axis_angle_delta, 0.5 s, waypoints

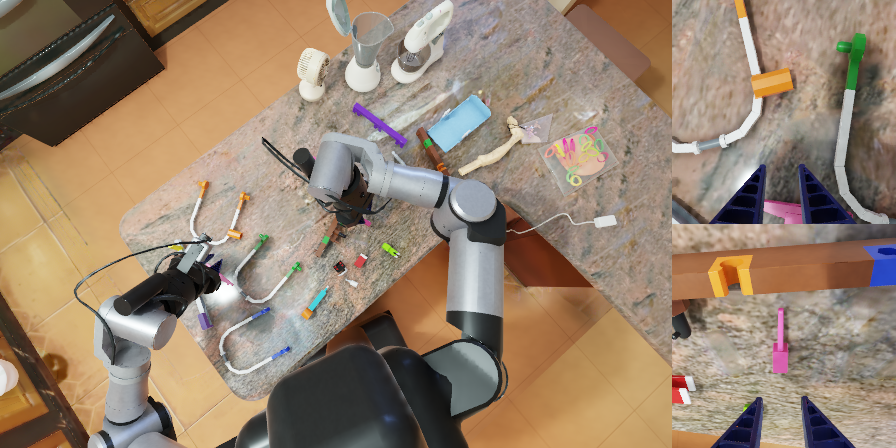R 347 -230 64, -24 -15 -96, 56 -83 0, 26. L 412 166 75, 35 -42 -84, -82 -56 -6, 23. Camera 223 -84 960, 15 -7 -99, -43 -90 0

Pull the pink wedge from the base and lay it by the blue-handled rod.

right position: 0.1 -0.1 0.0; rotation: -0.62 0.77 -0.18 0.6; gripper: 2.6
left position: -1.8 -2.2 -0.7; rotation: 0.51 0.55 -0.66 8.9; gripper: 2.2
